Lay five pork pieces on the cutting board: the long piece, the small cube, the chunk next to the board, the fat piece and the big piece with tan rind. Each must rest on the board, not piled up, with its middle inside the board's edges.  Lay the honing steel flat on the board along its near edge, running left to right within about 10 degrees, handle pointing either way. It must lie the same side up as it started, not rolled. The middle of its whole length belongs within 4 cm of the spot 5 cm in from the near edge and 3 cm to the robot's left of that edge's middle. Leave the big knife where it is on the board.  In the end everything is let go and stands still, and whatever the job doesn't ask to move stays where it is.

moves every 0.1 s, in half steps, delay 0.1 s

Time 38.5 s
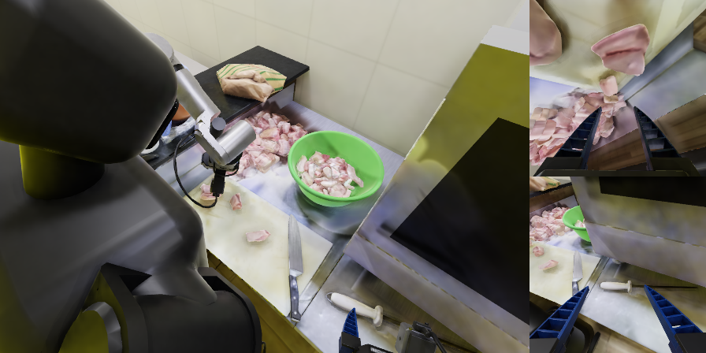C551 R559640270526558577595499469102e480597190 L456667397469585543405471489060e433569390

L560438523512456463500
L568464527511450462500
L572480529511450462500e519478486
L572488529512450463500e525482484
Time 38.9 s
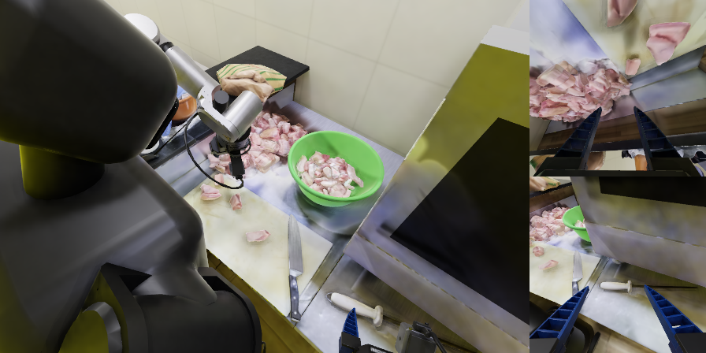C551 R559640270526558577595499469102e480597190 L468655401477588541410497457060e431562390

L571484532515452464500
L566488531512452463500
L563490530511452462500
L555496534511450462500
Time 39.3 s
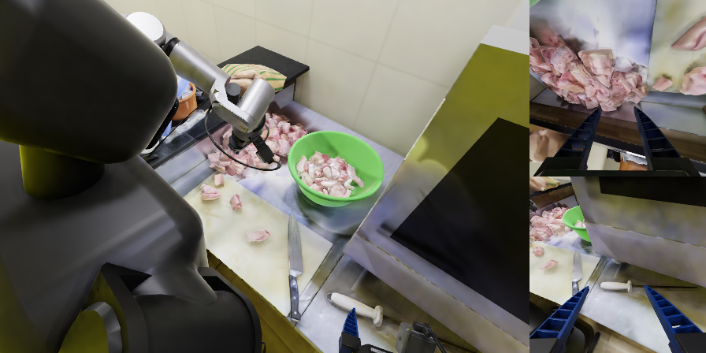C551 R559640270526558577595499469102e480597190 L483652408487589544435525428060e435561387

L549500536511452462500
L543504540510452460500
L537506542510452460500
L531508544508452461500
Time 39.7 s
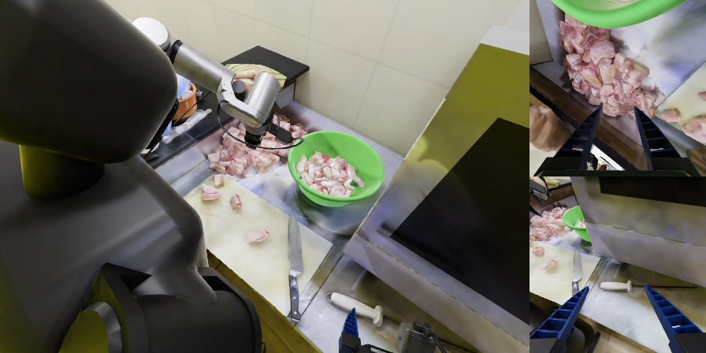C551 R559640270526558577595499469102e480597190 L493651416497588548477546414060e437563387

L528510544508454461500
L525510546510454460500
L525512544510454460500
L524522549508456464500
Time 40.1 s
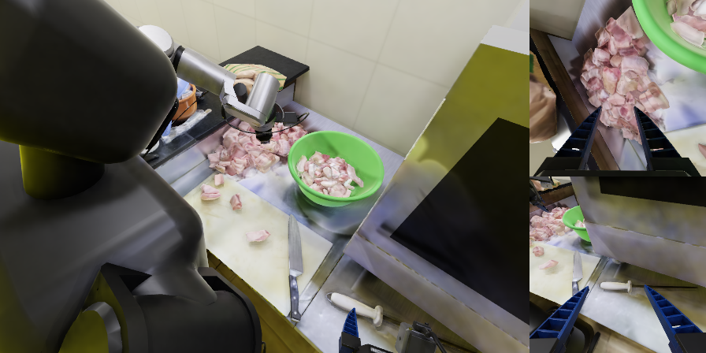C551 R559640270526558577595499469102e480597190 L500652426505583555523553418060e438567387

L524532555506460465500
L513542548503476480500
L503548538502492496500
L499530518
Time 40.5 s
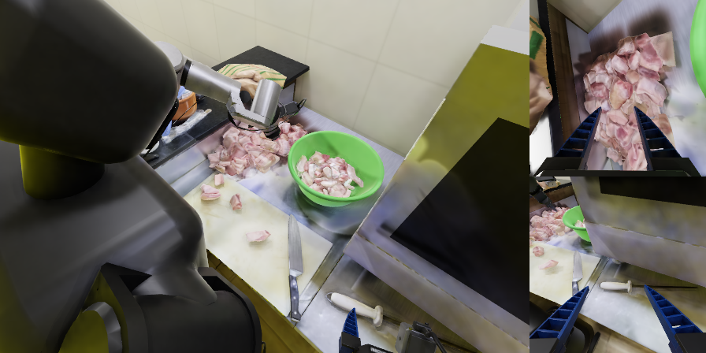C551 R559640270526558577595499469102e480597190 L505657435509580560550548428060e440574385

L494514505e496518501
L497504500e495512504
L494506499
L496504501
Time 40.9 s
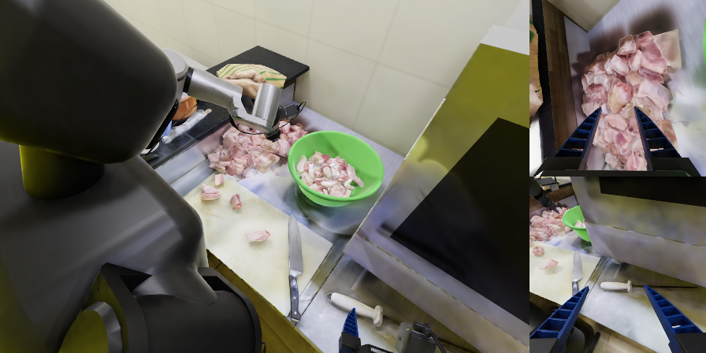C551 R559640270526558577595499469102e480597190 L505660438508579561551549429060e441578385

L496504501
hold
hold
hold
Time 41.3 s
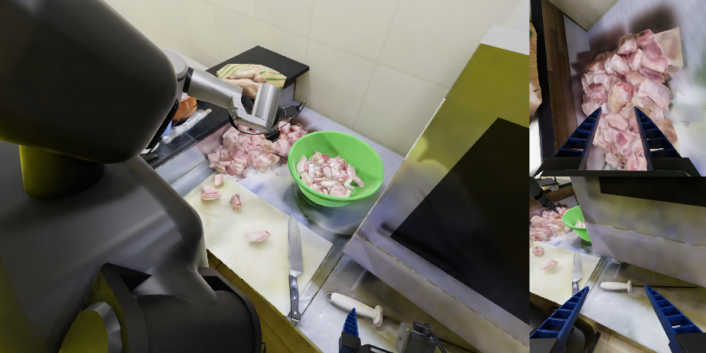C551 R559640270526558577595499469102e480597190 L505661438508579561551549429060e441578385

hold
hold
L501516514500500500513
L502532526500500500513
L502544529498500501507
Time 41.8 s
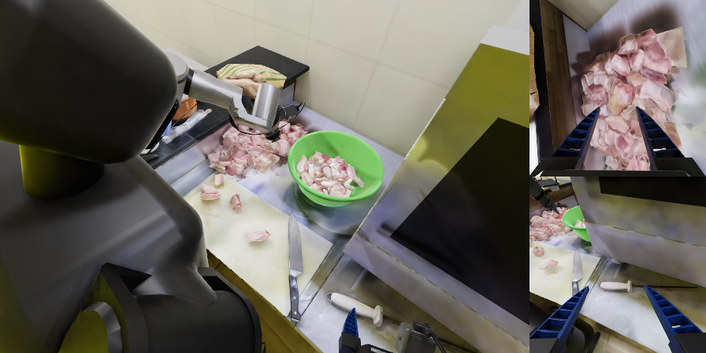C551 R559640270526558577595499469102e480597190 L505663440508579561551549429069e442580384

L504548529
L502538523
L502530516
L503516508
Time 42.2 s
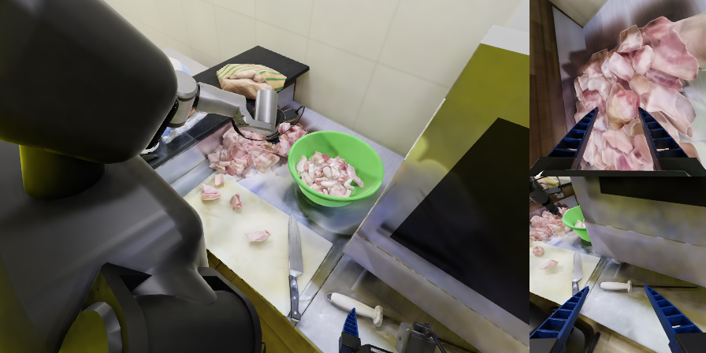C551 R559640270526558577595499469102e480597190 L505670445508579560550549429072e445587380

L502506499
L501504494
L501504494
L502504496
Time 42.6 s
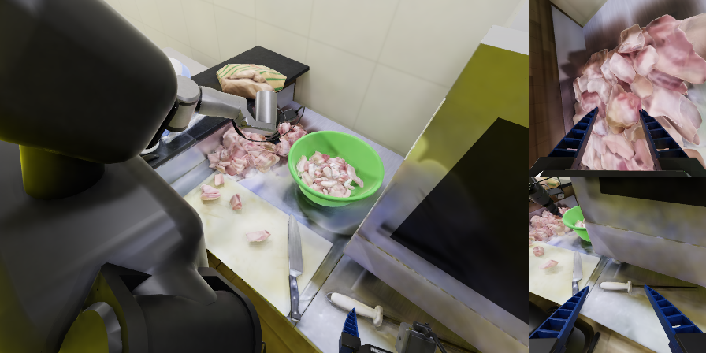C551 R559640270526558577595499469102e480597190 L505671447508579560551549429072e447589378

L502502496
L500502497
L500502497
hold
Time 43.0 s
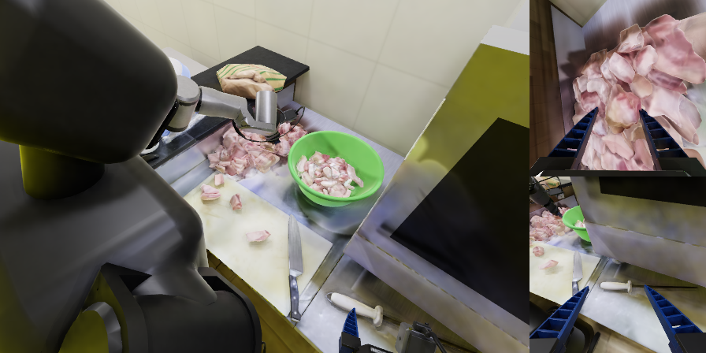C551 R559640270526558577595499469102e480597190 L505672447508579560551549429072e447589378

hold
L500502497499500498460
L500502497499500498460
L499498506502500499460
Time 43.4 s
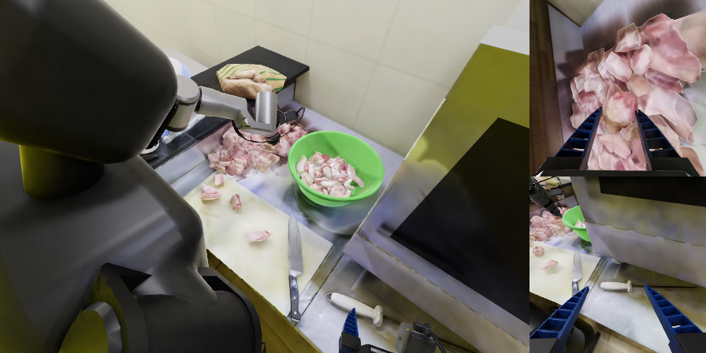C551 R559640270526558577595499469102e480597190 L506672446508580560551548429053e446589378

L500498503502500499460
L500498503500500500460
L500498503500500500460
hold
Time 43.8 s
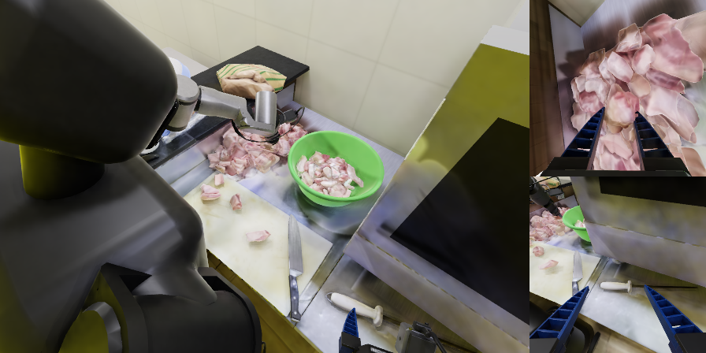C551 R559640270526558577595499469102e480597190 L505672446508580560551548429046e446589378

hold
hold
hold
L499478498
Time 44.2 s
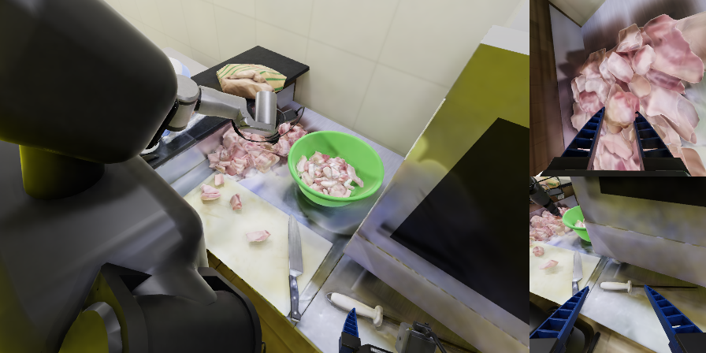C551 R559640270526558577595499469102e480597190 L506672446508580560551548429046e446588379

L497456500
L496432485500500503490
L499418468
L498424431493508508490
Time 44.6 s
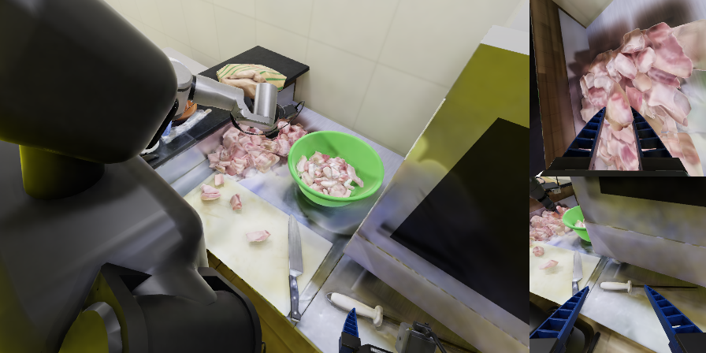C551 R559640270526558577595499469102e480597190 L504665445507580559551548429044e443583382

L495436404486516515490
L495460384480526520490
L494478379477534522490
L492494376475536524490
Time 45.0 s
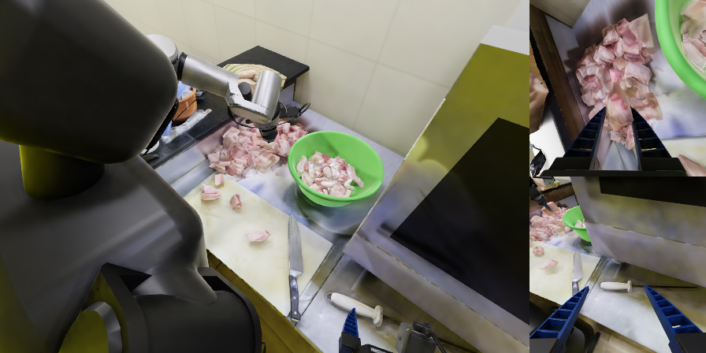C551 R559640270526558577595499469102e480597190 L501654423503587549534545417042e439571386

L492496376475534524490
L492502376476534521490
L494506375476534518490
L491510374476532515490
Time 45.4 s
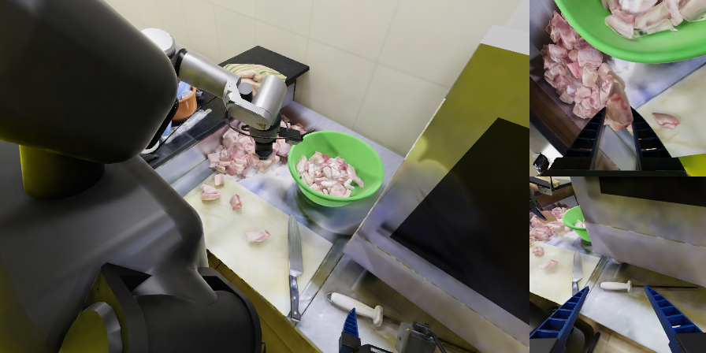C551 R559640270526558577595499469102e480597190 L498655397498595531505532405042e440568385

L492512373475530514490e526484481
L491516374475530514490e529486476
L491516382480532513490
L490532397481526512490
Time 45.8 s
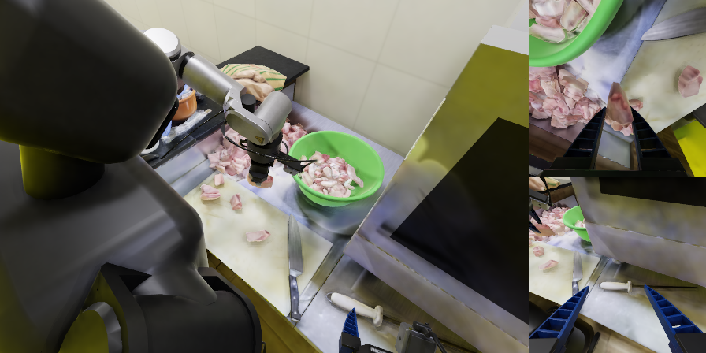C551 R559640270526558577595499469102e480597190 L496658371492599515481513403042e445567382

L491546412484520509490
L494560452491510504490e526520478
L498566484e518520481
L499550506
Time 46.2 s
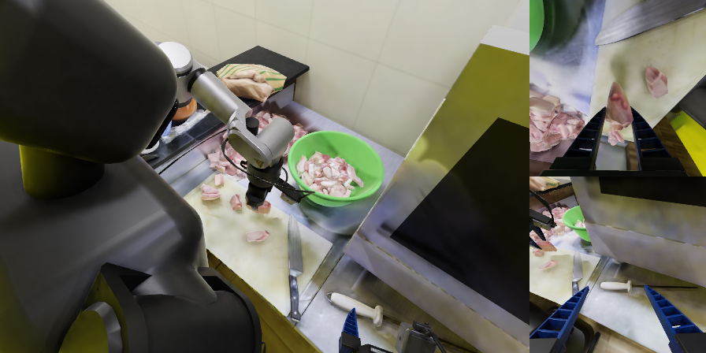C551 R559640270526558577595499469102e480597190 L494669356489599507470503405042e450572378

L500540500
L502520499
L502506499
hold
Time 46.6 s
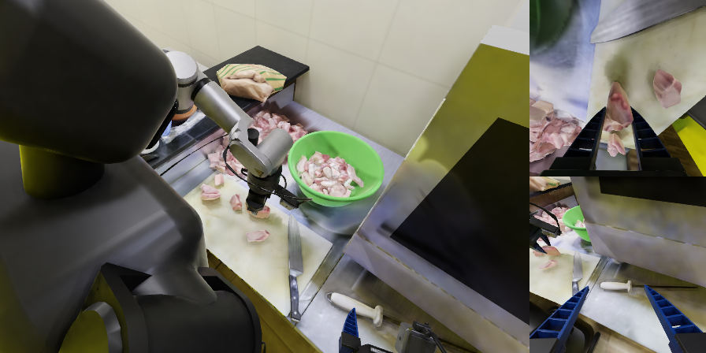C551 R559640270526558577595499469102e480597190 L494675357488599507470503405042e451575377

hold
hold
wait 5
R504510499499490496460 L500500500500500500534
R507520500497478490460 L500500500500500500534
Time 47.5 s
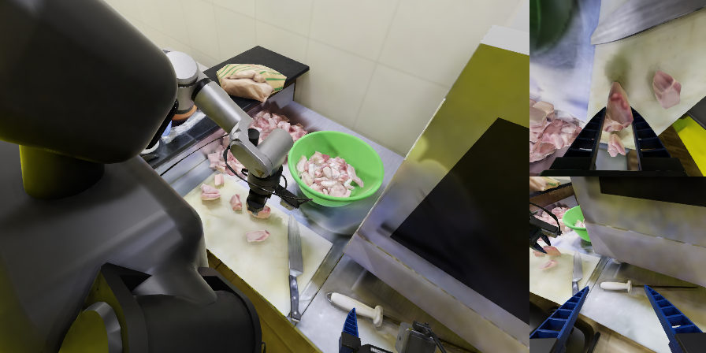C551 R559640270525558578595498470095e482597191 L494675357489599507469503405045e451575376

R514532499494464485460 L500500500500500500528
R519540498493454480478 L500500500501500502508
R523544498493450478490 L500474500
R524548499493448478500 L500448500
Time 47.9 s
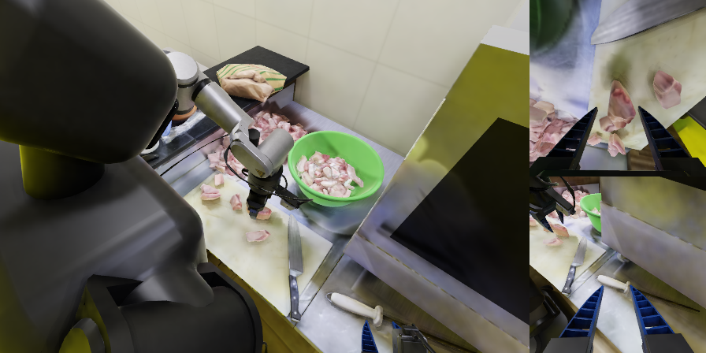C551 R561648269510559580599484500048e493600193 L494674357488599507469503405075e451574377

R524548499492448479500 L506416521
R524548499492446479500e595480526 L507400540
R524548499490446477500e596472531 L517412572e477438512
R522552493488446477500 L521434594e482454509
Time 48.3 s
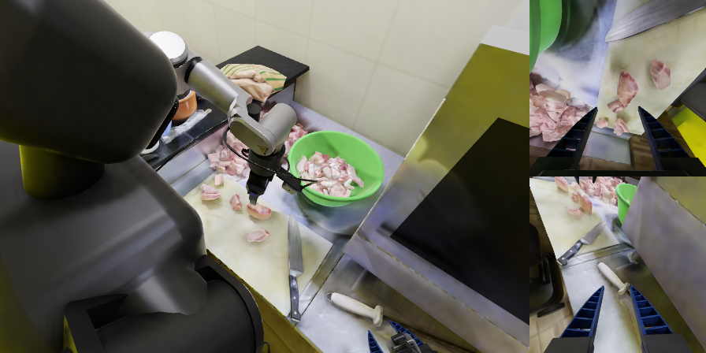C551 R566658269489564576586468540047e511600199 L495658362488599507468503405075e448566379

R522552506490446477500 L516454588
R523548518492446476500 L511468562
R520544533493448478500e572484559 L505484526
R515540544493452480500e566482561 L502494509e501480494
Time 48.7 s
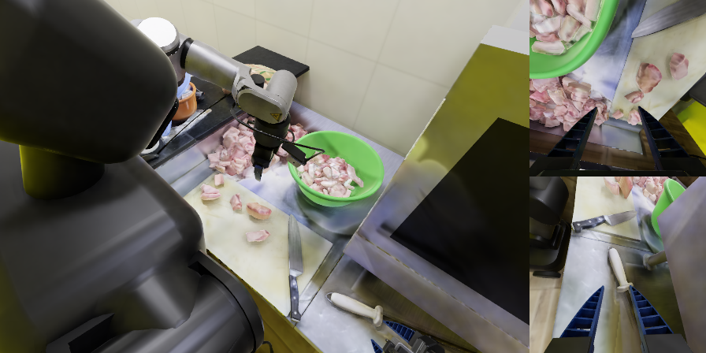C551 R570669270473573563556458572047e526600210 L498650377488599508469504405075e446560380

R510534533491464484500 Le502480493
R507522532494474489500 L498498504
R503510518498486494500
R500502510e508492504
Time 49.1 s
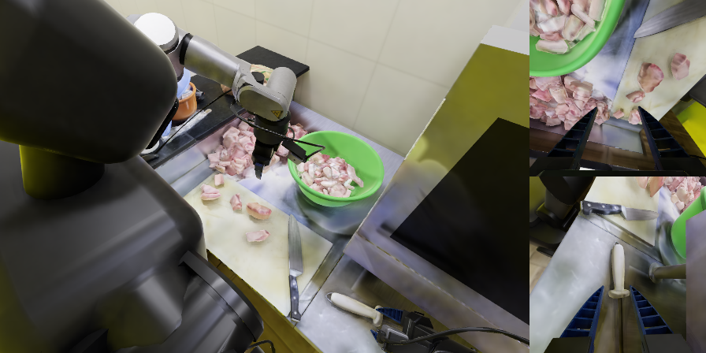C551 R572675276467579552533458585047e535598219 L498649378488599508469504405075e446558379

Re503490498
R500502497
hold
hold
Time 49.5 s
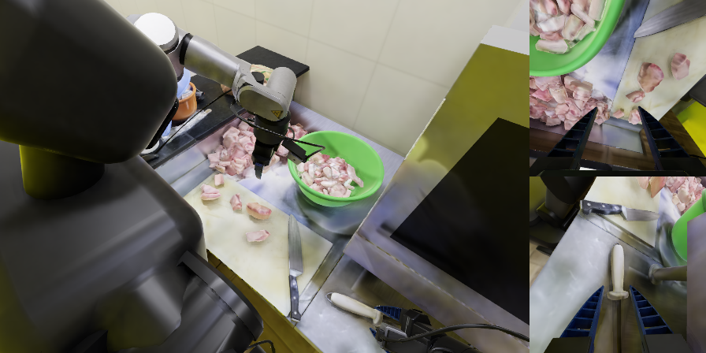C551 R571675277466579552532458585047e536597219 L498649378488599508469504405075e446558379

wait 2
R505522506509498496500
R510544513520496493500
R495556526513500498500
R484554539506502501500
R484542535
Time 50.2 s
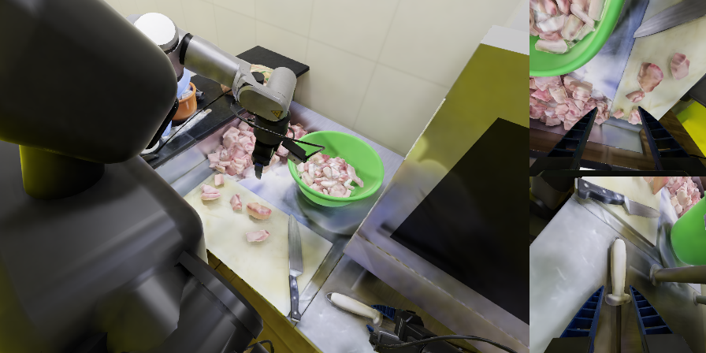C551 R573682280468575558528449581047e535602223 L498649378488599508469504405075e446558379

R485532524e503506510
R500500500
R500500500500500500500
R504496489
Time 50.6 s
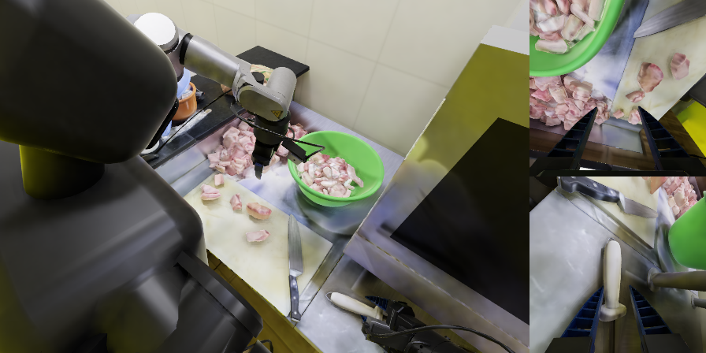C551 R571685286469573560528446580045e535604225 L498649378488599508469504405075e446558379

R504494492
R502494493
R500498497
hold
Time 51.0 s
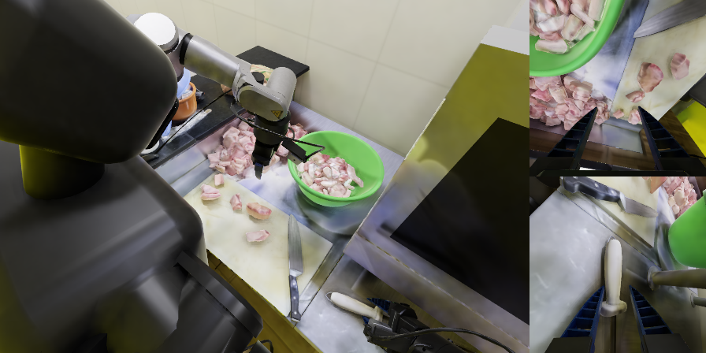C551 R572685285469573560528447580045e535604225 L498649378488599508469504405075e446558379

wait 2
R496498498494502502500
R492496496491502504500
R489498496490500503500
R488502494488500504500
R489506496490500503500
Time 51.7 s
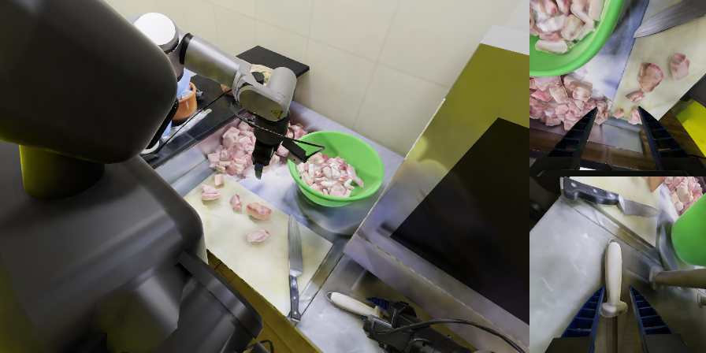C551 R571684284468576557531452582045e535602223 L498649378488599508469504405075e446558379

R492508496490500503500e509482498
R496506498494500502500e509484498
R499504498
hold
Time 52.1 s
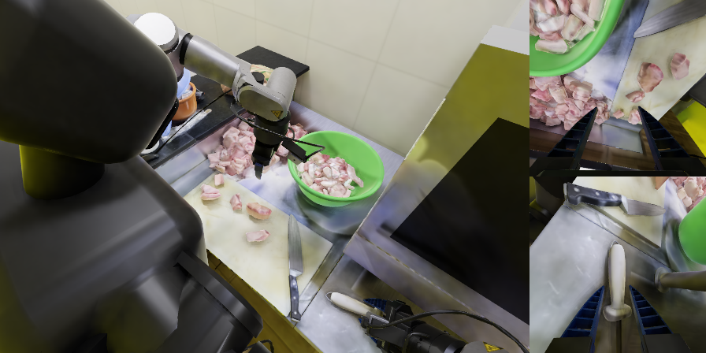C551 R569685283467578552533458585045e537600223 L498649378488599508469504405075e446558379

hold
hold
R501504502
R499508506
R498506504
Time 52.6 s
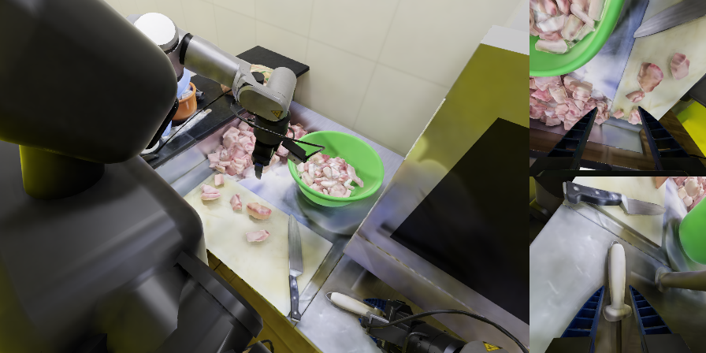C551 R569685283467579552533458585045e537600223 L498649378488599508469504405075e446558379

R497504502
hold
hold
R498502501499500498460
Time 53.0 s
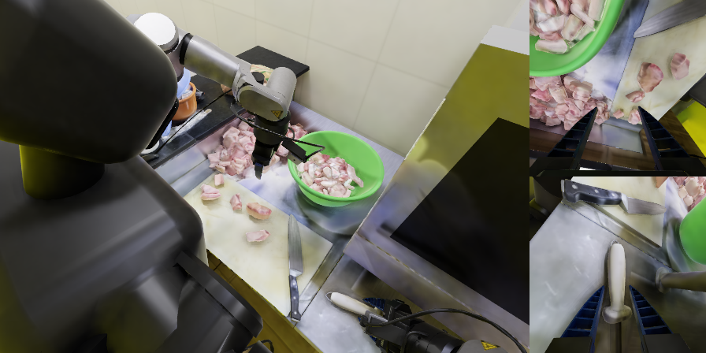C551 R569686284467579552533458585045e537600224 L498649378488599508469504405075e446558379

R498502501499500498460
R499500498500500500469
R500500497500500500472
R502500499500500500472
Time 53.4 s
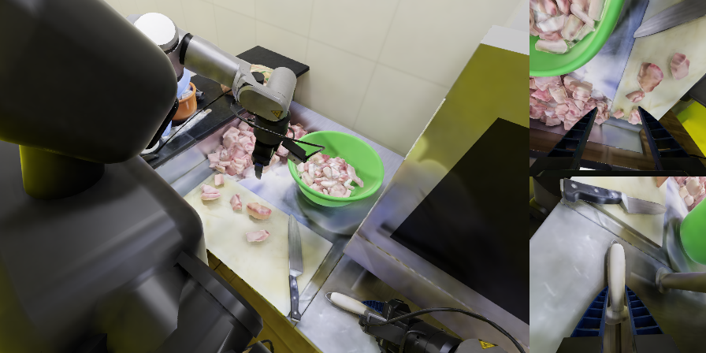C551 R569686284467579552532458585029e537600223 L498649378488599508469504405075e446558379

R500500500500500500472
hold
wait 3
R488478491
R476458485
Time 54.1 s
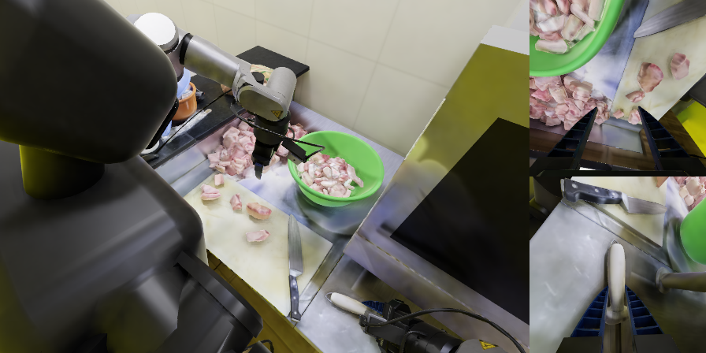C551 R569686284467579552532458585029e537600223 L498649378488599508469504405075e446558379

R439454496494506502490
R402460513488514507490
R372466523487512510490
R368470527486512508490
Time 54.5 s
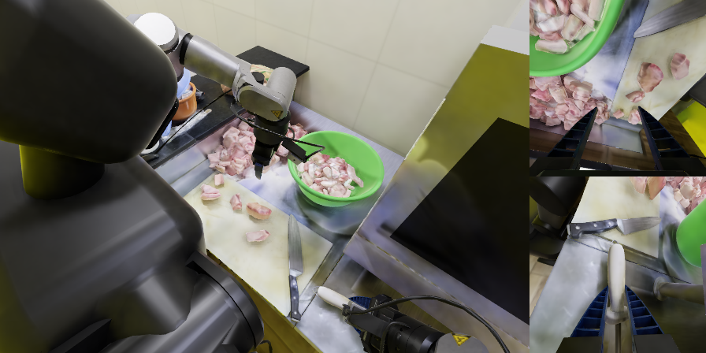C551 R555677285469581550542464584029e533589210 L498649378488599508469504405075e446558379

R366476538486510508490
R369480546488508507490
R372484556492506506490
R375484564495504506490
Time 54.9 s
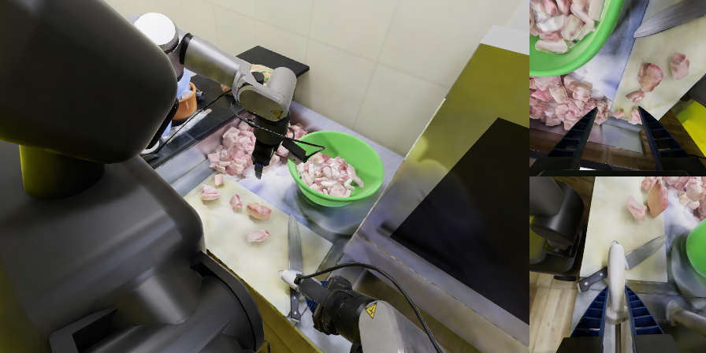C551 R529673293470584545553475581029e533580207 L498649378488599508469504405075e446558379

R378486574496504505490
R379488578496504505490e496614541
R378488584499504506490e486634561
R380488587501504504490
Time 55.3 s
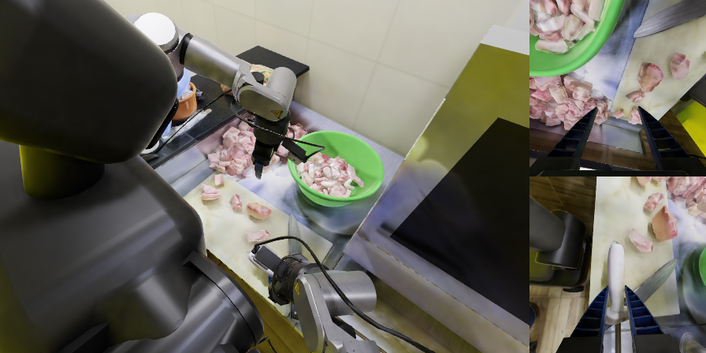C551 R508673304471586541558482580029e534591213 L498649378488599508469504405075e446558379

R380488587
R382490589501498504490
R384492589
R388494591
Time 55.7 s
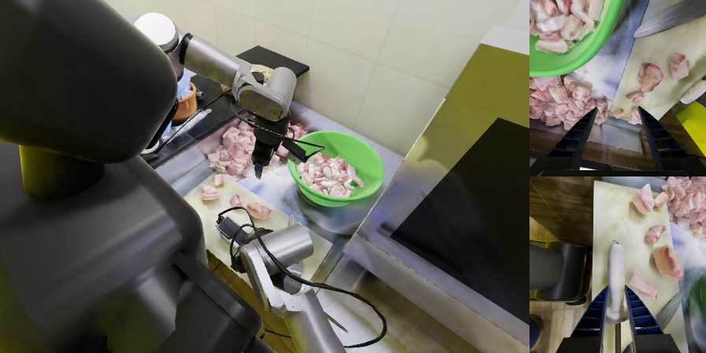C551 R486672321471587540561485578029e529616233 L498649378488599508469504405075e446558379

R387496590e466542638
R388498587e464522639
R395502586
R394502585
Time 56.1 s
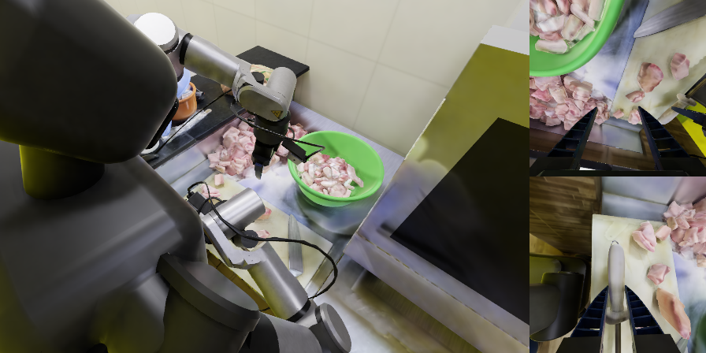C551 R461672341470586541561485578029e519627262 L498649378488599508469504405075e446558379

R418522564505498496490
R445544544508498494490e480492547
R474552515504498495490e511486524
R496544505504498495490
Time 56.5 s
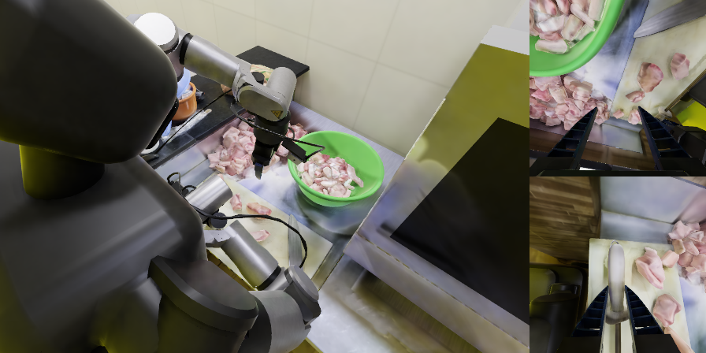C551 R446678353471585544560481577029e510629277 L498649378488599508469504405075e446558379

R506526501
R503510498e507496502
hold
hold
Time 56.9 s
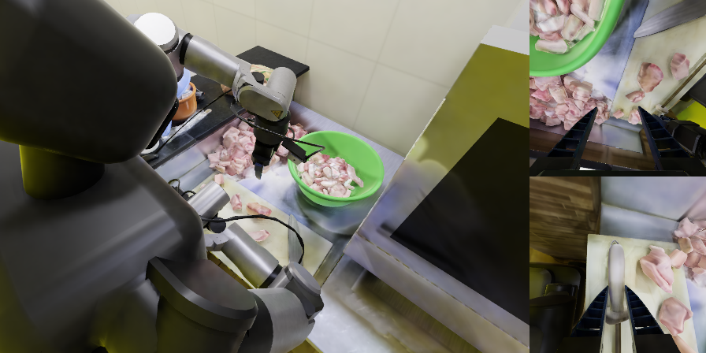C551 R446682353472585544560480577029e511628277 L498649378488599508469504405075e446558379

hold
hold
R500498503500498500528
R500498500500500500528
R501500502500500500523
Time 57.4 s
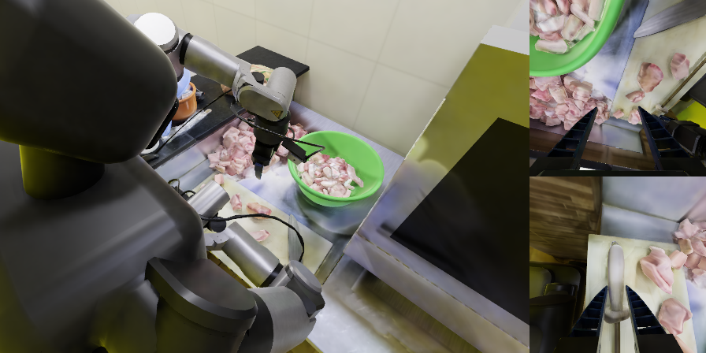C551 R446682353472585544560479578042e512628278 L498649378488599508469504405075e446558379

R500502497500500500505
hold
hold
hold
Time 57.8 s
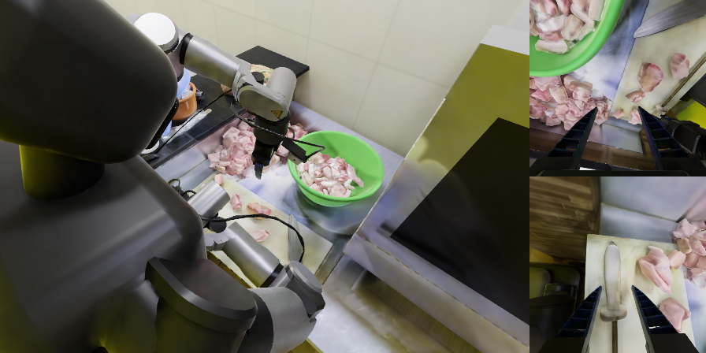C551 R446682353472585545560479577056e512627278 L498649378488599508469504405075e446558379

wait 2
R500482500494498505500
R499462498489498508500
R518434501487500510500
R527420490485498514500e558446534
R551426484492500509500e579438516
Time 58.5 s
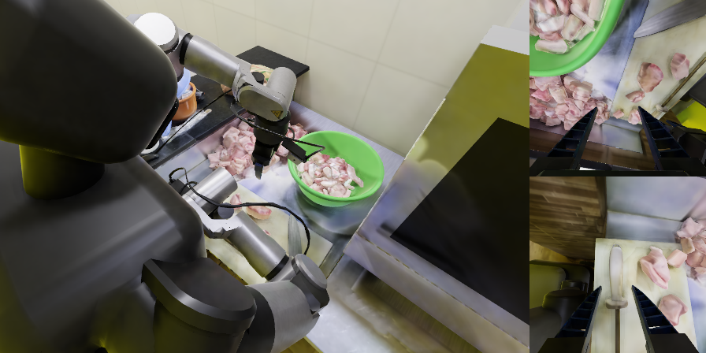C551 R447674350464587534560493580056e515624281 L498649378488599508469504405075e446558379

R569438478495500504500
R552456476
R540466487498502501500
R518482491e533466500
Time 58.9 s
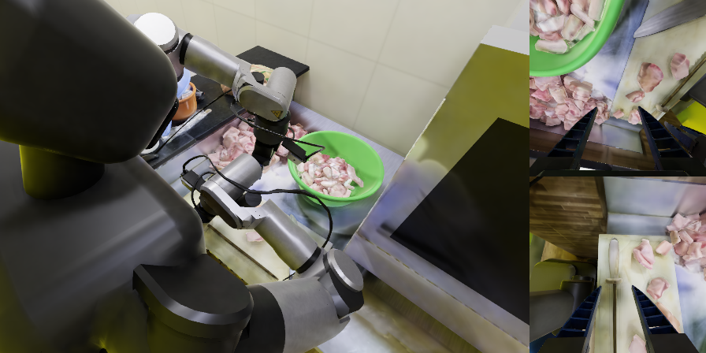C551 R457662345461587530560499580056e528615280 L498649378488599508469504405075e446558379

R510494503e523470508
R504500502
hold
hold
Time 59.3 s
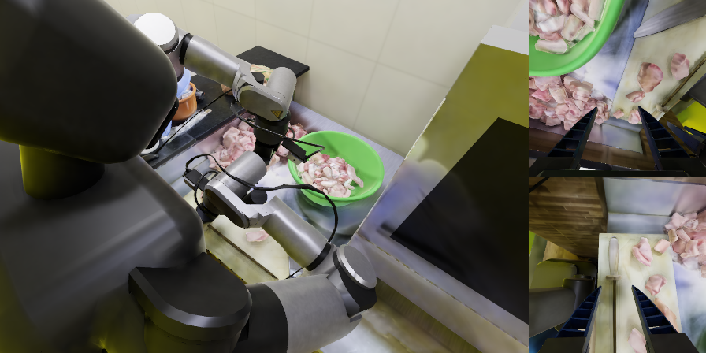C551 R458661344461587530560500580056e531611280 L498649378488599508469504405075e446558379

hold
hold
hold
hold
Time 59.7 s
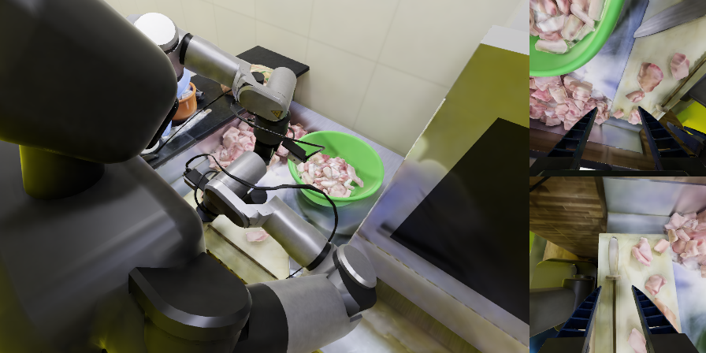C551 R459661344461587530560500580056e531611280 L498649378488599508469504405075e446558379

hold
hold
hold
hold
